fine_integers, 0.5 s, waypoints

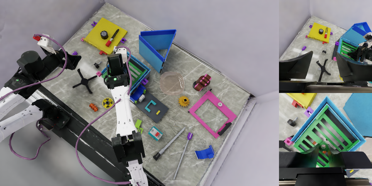R 398 108 109, 48 40 -78, 64 -77 0, 32. L 305 329 219, 94 13 -32, 21 -95 25, 86. Camera 201 -149 883, 20 15 -97, 58 -81 0
39821,10788,10922,-26009,-9473,-9141,3203,30478,32937,21907,24405,4936,17867,8580

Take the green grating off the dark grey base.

36130,11087,10653,-26109,-9655,-8350,1756,30476,32932,21913,24417,4962,17858,8580
